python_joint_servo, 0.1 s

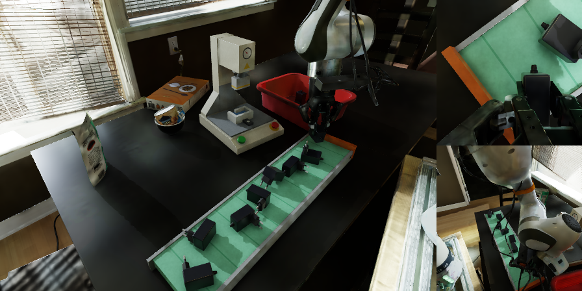R joints -23 17 -8 -141 11 144 5, 354 -205 95, -17 18 -97, 69 72 1, 28. Camera 191 502 535, 51 -63 -59, -80 -60 -4
arm.servo_j([-0.399, 0.300, -0.139, -2.467, 0.184, 2.513, 0.082])
arm.gripper.move(0.028)

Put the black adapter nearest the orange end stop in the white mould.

arm.servo_j([-0.370, 0.234, -0.142, -2.508, -0.023, 2.487, -0.126])
arm.gripper.move(0.000)
